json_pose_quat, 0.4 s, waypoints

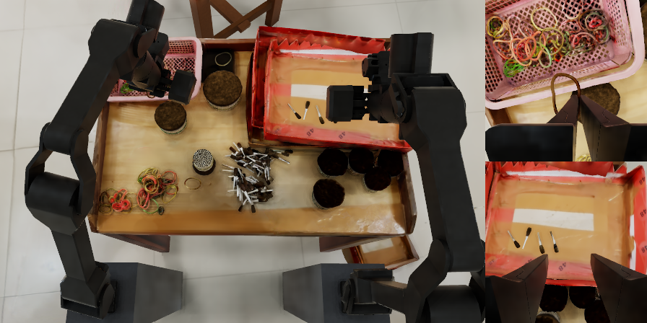R 358 -263 207, 47 1 -88, 2 -100 0, 39. L 431 161 116, 19 -3 -98, -29 -96 -3, 2. Camera 28 -15 882, 30 -1 -95, 0 -100 2
{"right": {"position": [0.358, -0.263, 0.207], "rotation": [0.003, -0.970, -0.007, -0.244], "gripper": 0.039}, "left": {"position": [0.431, 0.161, 0.116], "rotation": [0.001, 0.985, -0.146, 0.095], "gripper": 0.002}}

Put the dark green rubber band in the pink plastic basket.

{"left": {"position": [0.496, 0.178, 0.060], "rotation": [0.004, 0.984, -0.129, 0.123], "gripper": 0.001}}
